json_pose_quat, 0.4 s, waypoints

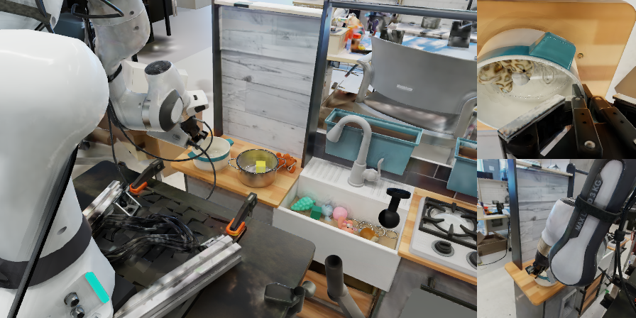R 608 233 34, 39 2 -92, -5 100 0, 6. Camera -134 -390 663, 69 43 -58, 52 -85 -1
{"arm": {"position": [0.608, 0.233, 0.034], "rotation": [0.200, -0.025, 0.980, 0.006], "gripper": 0.006}}

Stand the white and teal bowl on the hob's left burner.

{"arm": {"position": [0.607, 0.231, 0.126], "rotation": [0.200, -0.026, 0.979, 0.005], "gripper": 0.000}}
